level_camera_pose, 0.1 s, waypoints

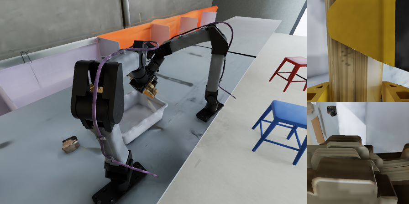R -66 411 703, -55 58 -60, 42 81 41, 92. L -36 384 653, 16 79 59, 58 -56 60, 43. Camera 601, 0 60 80, 100 0 0
R483603426445558440542581541092 L491596413516579559558444560043

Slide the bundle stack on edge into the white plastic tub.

R489598431445558441541581542093 L485600408515580559557445561033
